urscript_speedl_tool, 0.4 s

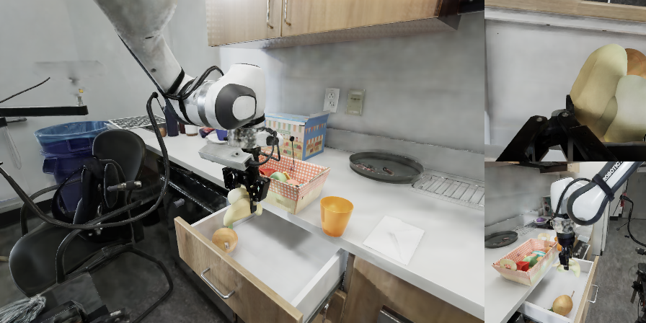R -1 340 551, -3 100 -2, -76 -1 65, 55. Camera 587, -1 36 93, 100 2 0

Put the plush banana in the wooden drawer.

speedl(in_tool([-0.002, -0.001, 0.113, 0.01, 0.07, 0.13]), a=5)
rq_move(212)
